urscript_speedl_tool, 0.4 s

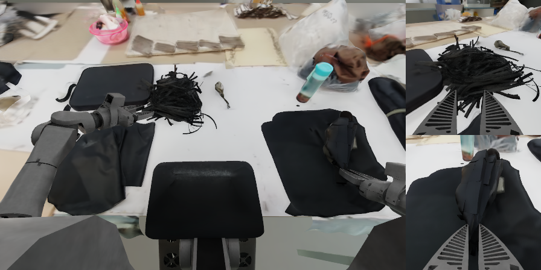R 562 626 211, 5 76 65, 100 1 -8, 18. L -273 616 515, 46 59 67, 83 0 -56, 55. Base. Head 0 59. Camera 694, 0 85 52, 100 0 0

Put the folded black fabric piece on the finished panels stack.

speedl(in_tool([-0.004, 0.000, 0.002, 0.00, -0.01, 0.00]), a=5) # right
rq_move(255) # right
speedl(in_tool([0.000, 0.000, 0.000, 0.00, 0.00, 0.00]), a=5) # left
rq_move(137) # left
set_base([0.000, 0.000, 0.000])
set_head([0.00, 0.00])
